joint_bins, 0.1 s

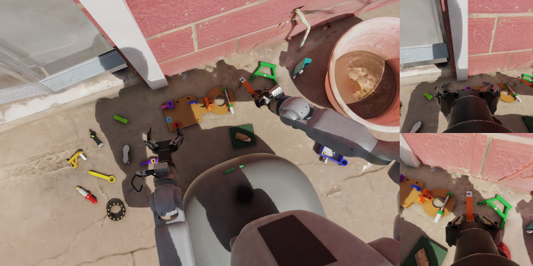R joints -45 49 -22 86 58 -36 22, 463 -202 67, 48 14 -87, 31 -95 2, 20. L joints 89 -78 -30 -114 -8 29 4, 428 206 231, 81 -14 -57, -16 -99 1, 97. Camera 312 99 1142, 5 -2 -100, -32 -95 0

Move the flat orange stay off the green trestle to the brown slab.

128 124 123 130 118 134 120 0 128 126 128 127 128 129 127 255
